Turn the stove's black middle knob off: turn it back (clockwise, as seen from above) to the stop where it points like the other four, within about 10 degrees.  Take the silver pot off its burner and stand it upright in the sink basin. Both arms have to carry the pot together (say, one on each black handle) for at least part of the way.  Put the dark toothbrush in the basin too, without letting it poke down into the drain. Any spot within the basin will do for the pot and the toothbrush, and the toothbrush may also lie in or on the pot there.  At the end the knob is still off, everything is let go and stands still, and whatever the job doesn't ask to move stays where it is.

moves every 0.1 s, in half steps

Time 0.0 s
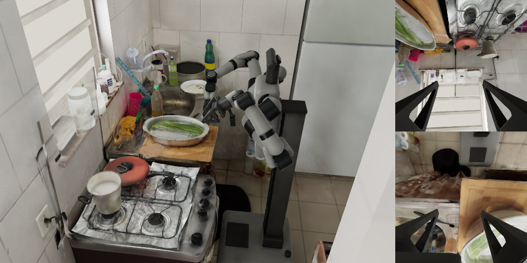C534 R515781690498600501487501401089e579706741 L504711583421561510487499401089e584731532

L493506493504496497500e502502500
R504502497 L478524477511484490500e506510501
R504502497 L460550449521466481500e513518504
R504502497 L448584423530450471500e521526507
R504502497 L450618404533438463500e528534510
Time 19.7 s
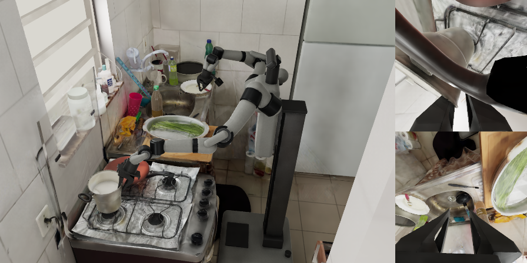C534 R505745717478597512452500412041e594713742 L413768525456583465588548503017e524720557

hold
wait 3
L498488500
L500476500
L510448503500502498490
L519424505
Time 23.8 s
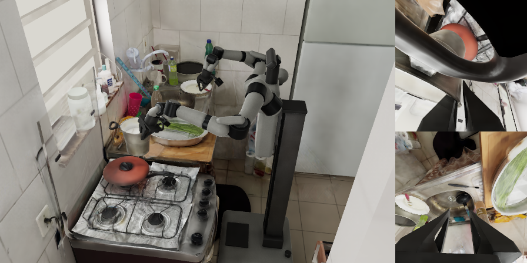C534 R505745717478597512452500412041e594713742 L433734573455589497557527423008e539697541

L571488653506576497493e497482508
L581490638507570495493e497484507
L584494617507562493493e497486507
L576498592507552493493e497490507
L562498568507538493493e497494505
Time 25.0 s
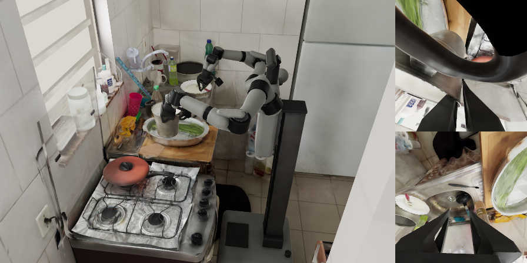C534 R505745717478597512452500412041e594713742 L456732606467591525499526404008e539691542

L506504513505502495493
L505504509
L505506503
L502504500
hold
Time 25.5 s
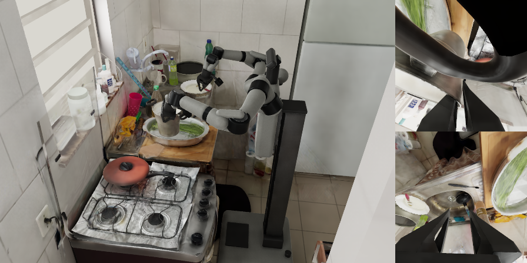C534 R505745717478597512452500412041e594713742 L457732608469591528498529404008e538692543

hold
R500500502e502502500
R497498507498502502500e500502500
R490492512497506505500e500502500
R484490516493512505500e498504502
R478484517491516507500e496504503
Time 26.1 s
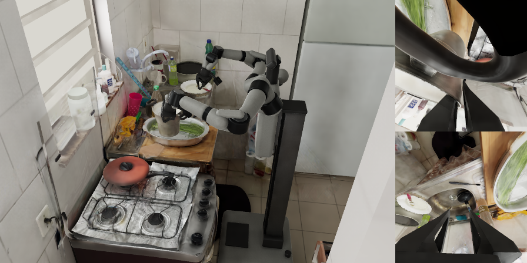C534 R503744720477596512447498415041e594713742 L457732608469591528498529404008e538692543

R472478518489518510500e494506503
R468472517485518510500e492506503
R464468513484518513500e488506502
R457462510482520515500e486506502
R454460507480520515500e480506501
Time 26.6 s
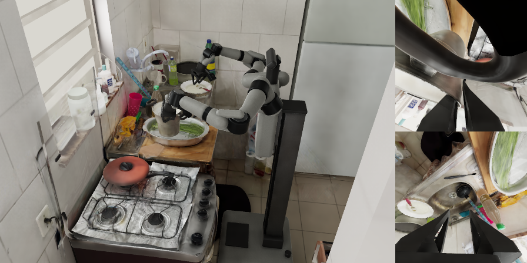C534 R495738724471596505434484427041e591714743 L457732608469591528498529404008e538692543

R449460497478518515500e476506500
R445456486478514515500e467504499
R442452474478512515500e461502498
R438444461478510515500e455498495
R438442447480506513500e448494493
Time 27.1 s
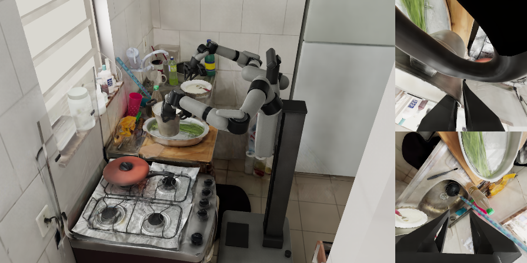C534 R483731720464593494428468439041e584715743 L457732608469591528498529404008e538692543

R437440430482502513500e444488490
R439436416484498514500e441482486
R443436401488494512500e439474483
R449436390492492511500e436466479
R458436381496490511500e438460475
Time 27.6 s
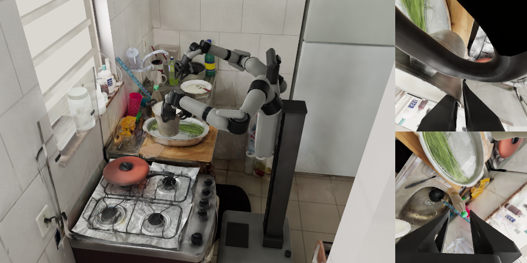C534 R469719696458589483431456442041e568708738 L457732608469591528498529404008e538692543

R468438375499488510500e439454471
R477446374503488510500e442448466
R486452375507488509500e448444463
R494460378511488508500e454440460
R501468383514488510500e459440457
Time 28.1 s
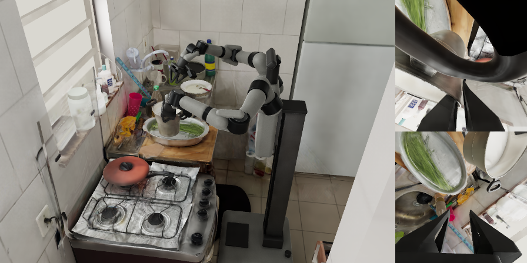C534 R466711670456589484438458434041e556697731 L457732608469591528498529404008e538692543

R508474392516488510500e466442459
R510480405518488510500e474442457
R512488417518490510500e480446459
R514494429518492510500e484450462
R512498442516494510500e489456465
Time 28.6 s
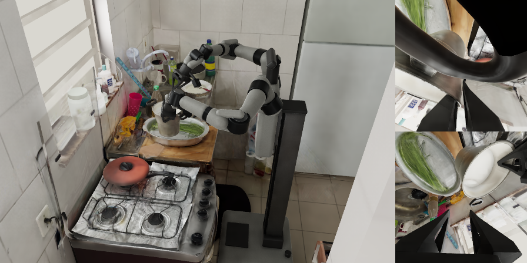C534 R470709647451587496447466422041e550683720 L457732608469591528498529404008e538692543

R509500454513494508500e491464469
R507500467511496506500e494472475
R504500475509498507500e497478480
R504502483505498505500e498488488
R501500490e499496494
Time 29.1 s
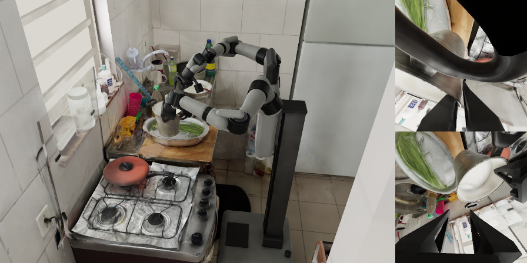C534 R471709641448585502449471419041e549677716 L457732608469591528498529404008e538692543

R499502494
R499502494
R499502494
R499502494
R499502494
R499502496
hold
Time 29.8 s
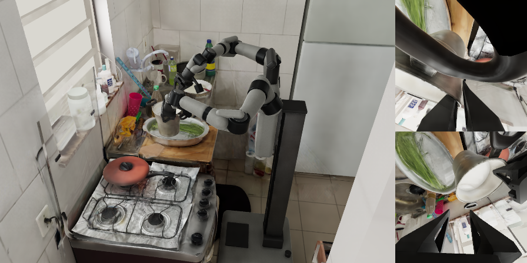C534 R471709640447585501450470419041e549677716 L457732608469591528498529404008e538692543

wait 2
R496512499
R493522497502498500500
R496522499
R496522499502496498500e503488493
R492528499e503488492
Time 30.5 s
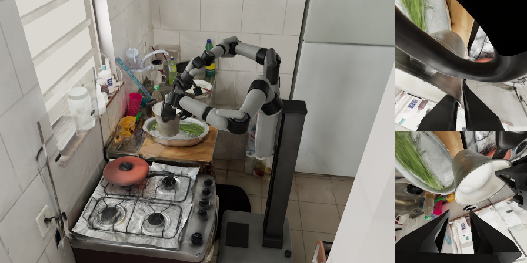C534 R469714640447585502451472418041e548677715 L457732608469591528498529404008e538692543

R494530499502496498500
R495522491
R495526493502496500500
R496524499
R496522499
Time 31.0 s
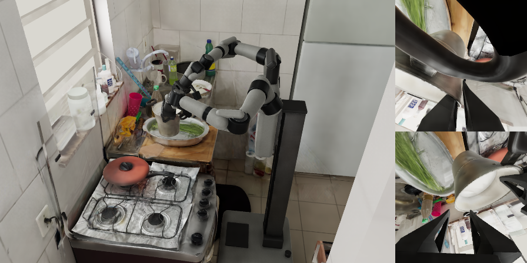C534 R468719639446584502453472416041e547677713 L457732608469591528498529404008e538692543

R496524501502498498500e497500496
R498528498e497500496
R498524498
R497514496
R496514499
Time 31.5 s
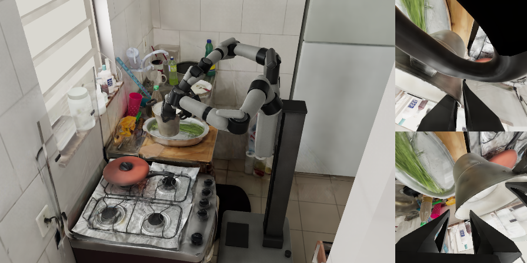C534 R467724639447585502454474415041e546678713 L457732608469591528498529404008e538692543

R498512500
R500514500
R498516500
R500518500
R500516500
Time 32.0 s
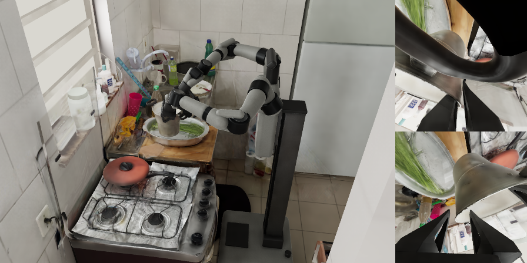C534 R467726638447585502454474415041e546679713 L457732608469591528498529404008e538692543

R498514500
R498514500
R500514502
R500514502
R498514500
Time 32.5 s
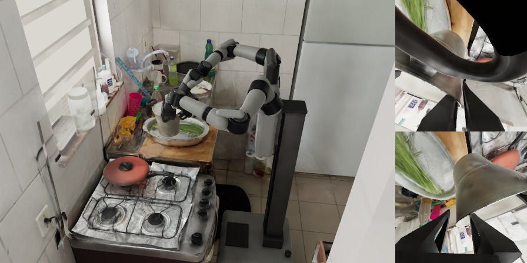C534 R466728638447585502454474415041e545680712 L457732608469591528498529404008e538692543

R500514500
R500514500
R498514502
R500514500
R500510500
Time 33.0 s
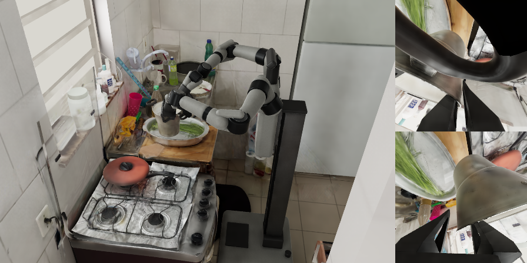C534 R466731638447585502454474415041e545681712 L457732608469591528498529404008e538692543

R500506500
R500504502500498500460
R500504502500500500460
R500504502500500498473
R502504502500500498487 L497500496
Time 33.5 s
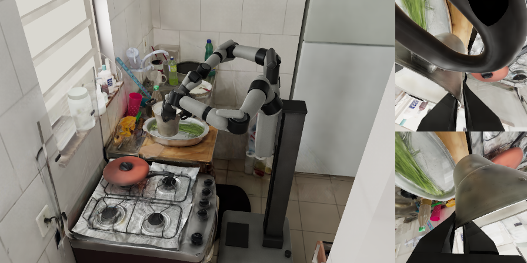C534 R465731639447585502453473416011e545681713 L457732608469591528498529404008e538692543

R506502499500498498490 L497500496
R506502497500498498490 L497500494
R506502497502498498490 L497500494
R506502497 L497500496
R504502499 L497500496
R506502497 L497500494
R504502497 L497500496
R504500497
R504502497 L497500496
R504502499 L497500496
R504502497
R507496509 L501500508
R511492521 L503500520
R513494520 L501500520
R513496520498500500490 L501500522500500500493
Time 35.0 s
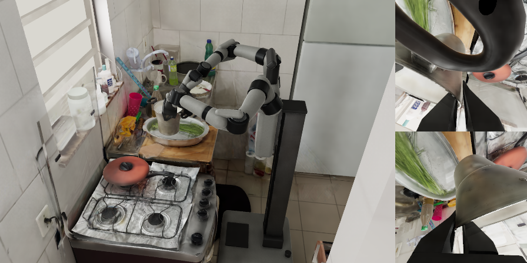C534 R466731643447585504453474416010e547681715 L458732612470591528497529404008e537692544

R513496520 L503500522
R514494524 L503500524498500500493
R514494524498500500491 L503504524
R514494526 L502504526498500500493
R514494524498500500491 L502504526
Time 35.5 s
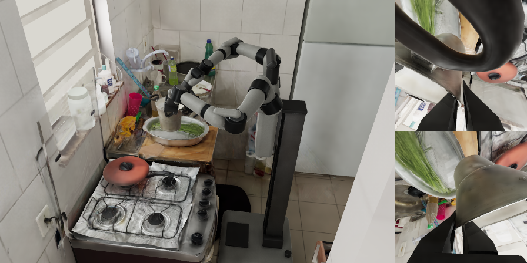C534 R468730650447585504451474417010e552679719 L460731619470591529495529404008e535693545

R510496513 L500504512
R512496510 L500506512498500500493
R513496516498498500491 L503504518
R516498524 L503506524
R514498524498500500491 L502506524498500498493
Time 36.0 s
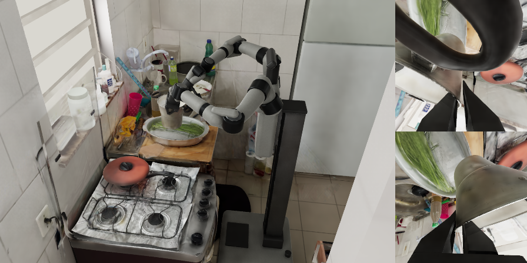C534 R470730656448585504450473418009e557678722 L461731626470591529493529404008e533694547

R513498522 L501506522
R513498522498500500491 L501508522
R513500522 L503508522498498500493
R513500522 L503508524
R513498522498500500491 L502508524496500501493
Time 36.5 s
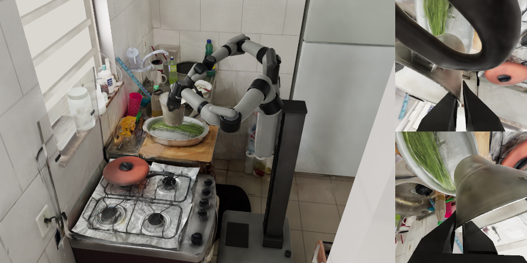C534 R472730663448585505449473419009e562677725 L463731633471591530492528404008e531695550

R513498522 L502508524
R513498522 L502508524
R511496523498500500491 L502508524498500500493
R513496522 L502508524
R513498522 L502508524496500501493
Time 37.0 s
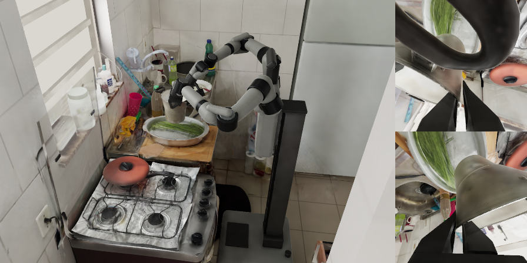C534 R474730670448585506447473420009e568676728 L465731640471591530490528405008e528696554

R513498522496500501492 L500506524
R513498522 L500506524496502501493
R513498520498500500492 L500508524
R513498522 L502508524
R513498520498500500492 L501508522
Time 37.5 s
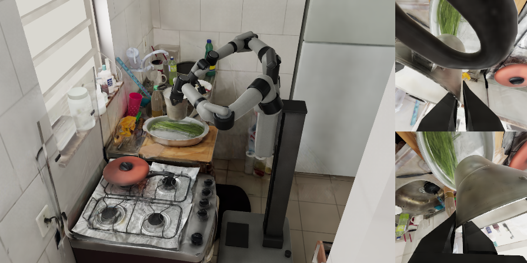C534 R476730677448585506446473421009e574675730 L466731647472591530488527405008e525696558

R511498521 L502508524498500500493
R511498521498500502492 L500508524
R508498511 L498508514
R508496511 L498508512496500501493
R508496513498500500492 L496506513
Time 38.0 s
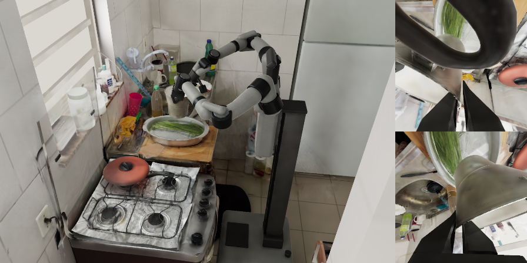C534 R478731682448585507444472422009e578674730 L467731652473592529487527405008e523697561

R510498515 L497506519
R510498513 L496506515
R508496511 L498506512e497492510
R507496509496500501492 L496506511e497490508
R505496507 L493506509498498502493
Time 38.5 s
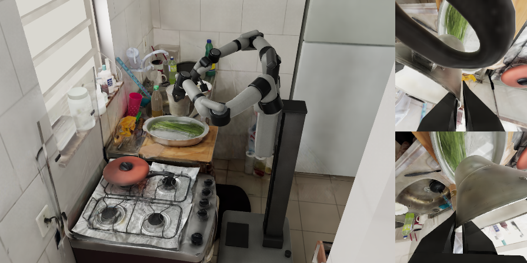C534 R480731687448585507444472422009e581673731 L469731657473592529486525404008e521696564

R507498507 L493504509
R507498507e513488494 L493504509
R505498505e513488494 L493504507
R503492504 L493506507
R503494504 L490504503500498502493
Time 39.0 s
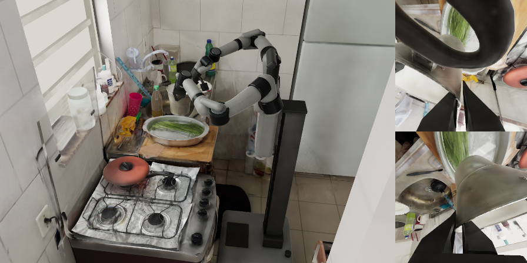C534 R481731690449586507443472422009e584672730 L470731660473592529485526405008e521696566

R505494503 L493504505
R505494503 L493504505e499492506
R505494503498500502492 L493504505e499490508
R505494503 L493504507
R503492504 L493504507
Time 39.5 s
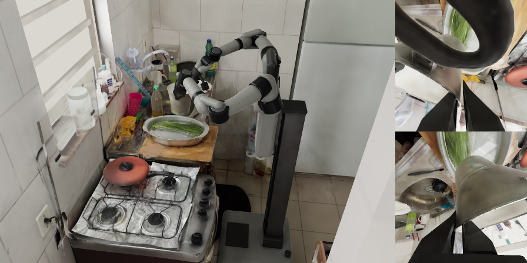C534 R481731692449585507443472423009e585672731 L470731662473592529484526405008e520695567

R503492506 L493506507500498500493
R503492506 L491504507
R502492502 L490504503
R501492496 L490504497
R499492494 L489506496
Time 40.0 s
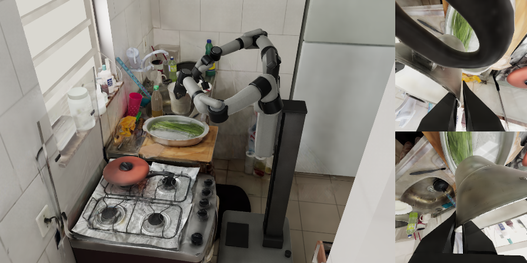C534 R482731694449585508442472423009e586671731 L470731664474592529484526405008e520695569

R499494494 L489506494
R501494494 L489506496
R501494494 L489506496
R499492494 L489506494
R499492492 L489506494
R499494492 L489506494
R501494494 L489506494498496502540
R499492494 L489506494498496502540
R497490492 L495514491496498501532
R482464499499504510492 L507536491493500495512
R480464503500504512492 L505532493493500495500
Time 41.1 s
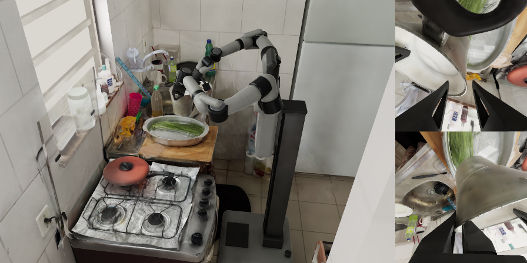C534 R483733692450587506443472423008e586672731 L469730664472591530485527405047e520694569

R490480501499502506492 L501514494
L502504498
L502502500
L504488497
L507474495
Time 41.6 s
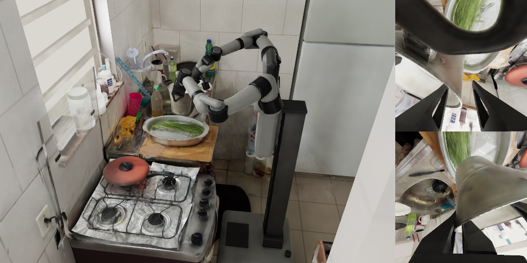C534 R482731692449586506443471423008e587671731 L469730663472592528486525404047e520694569

L512446488
L514422482
L519412463
L529418447e542434457
L532428431e555432445
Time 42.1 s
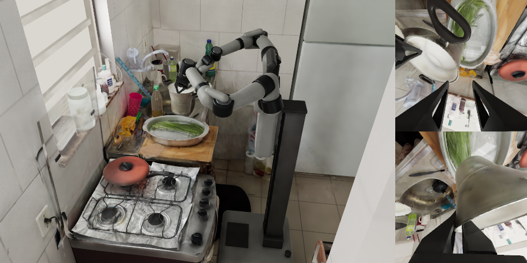C534 R482731692449586506443471423008e587671731 L474713655473592528486525404047e525684563

L531430425
L526446444
L516462459
L509482480
L507492495e514486496
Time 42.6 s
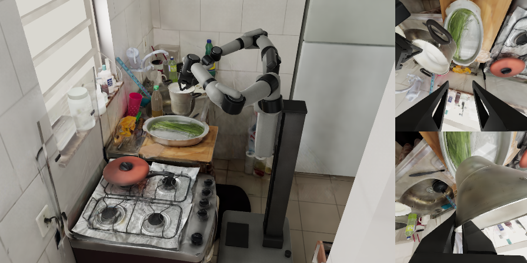C534 R482731692449586506443471423008e587671731 L478704645472592528486525404047e533677555

L504494499e508488499
L504494501
L502494502
L502496502
hold
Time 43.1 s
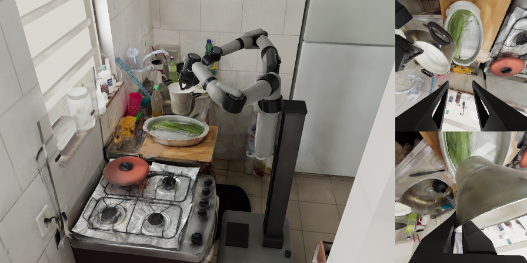C534 R482731692449586506443471423008e587671731 L479704645472592528485525404047e534675556

hold
R500504524498504500492e509504505
R499514591494516501492e528510512
R512528676490532499492e553514516
R537542749496544499492e570506512
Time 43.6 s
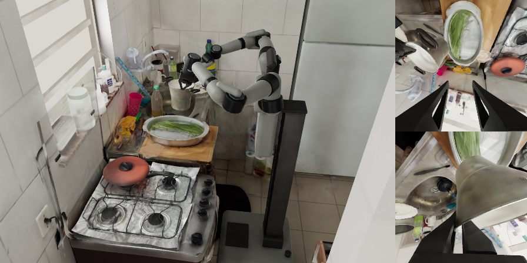C534 R483734712449586507435467432008e592673732 L479704645472592528485525404047e534675556

R570550771503548493492e571492502
R588548726508538489492e553482492
R566528630507520491492e529484494
R522504537e510490497
R491494483497492505492
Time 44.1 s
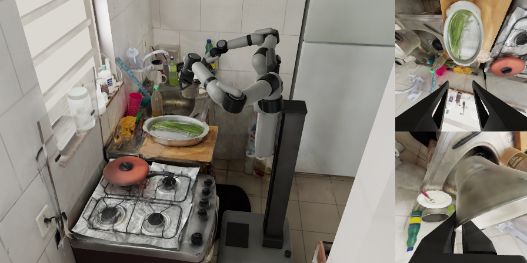C534 R498741755459587526417477449008e603670732 L479704645472592528485525404047e534675556

R490498475494494503492
R499502490
R498500500
hold
hold
hold
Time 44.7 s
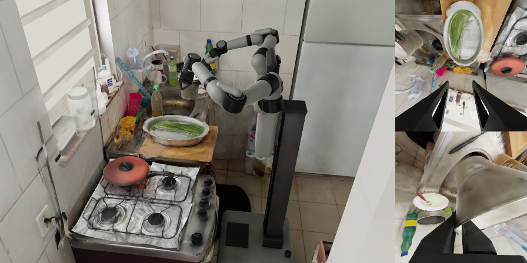C534 R497741751457587523419474447008e602671732 L479704645472592528485525404047e534675556

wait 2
R491500507e492504503
R470508529503506504492e475518512
R443518555507514505492e451536523
R423534578511524506492e430556531
R408548586509530507492e414576531
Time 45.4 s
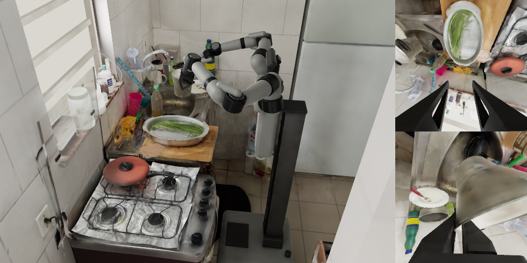C534 R485745764457584532414473457008e592679736 L479704645472592528485525404047e534675556

R408572586503536508492e403592524
R420600576499540504492e401604515
R436620560496540501492e405610502
R456630545494542499492e414610490
R476632528491540495492e426602480
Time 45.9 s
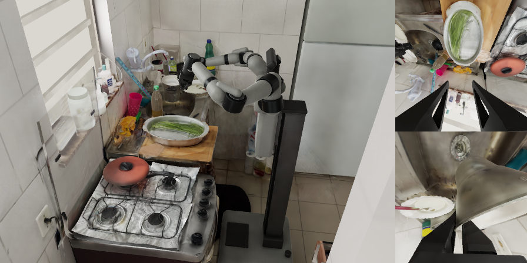C534 R471771783471585545405470494008e570704738 L479704645472592528485525404047e534675556

R494624513491536493492e442586476
R502598498493526493492e458566478
R499556492497512496492e478538485
R491512495e491512493
R486482504
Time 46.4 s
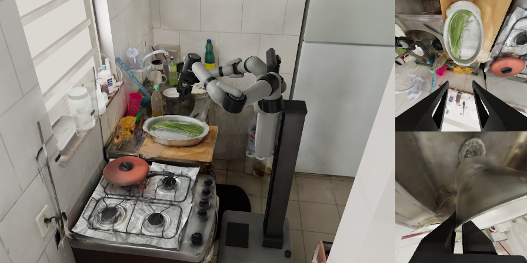C534 R473792783484589543404476512008e562717734 L479704645472592528485525404047e534675556

R487472510507498505492
R489474510505498503492
R489476508505498503492
R489476506505498503492
R490480503505498503492
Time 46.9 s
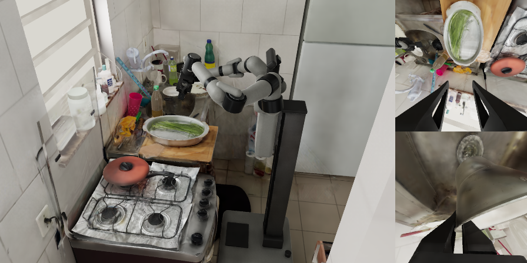C534 R472790784483588544404475513008e562717734 L479704645472592528485525404047e534675556

R494486503
R496494503
hold
R500504502
R500508500
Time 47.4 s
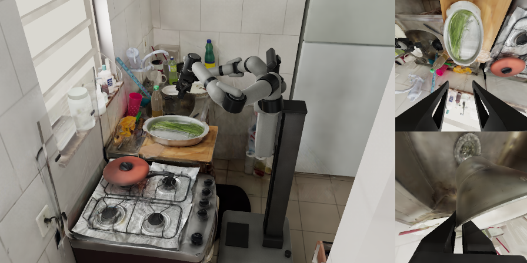C534 R471789784482588545404474512008e562716734 L479704645472592528485525404047e534675556

R500512500
R497516496
R497518494
R497520494
R499522494
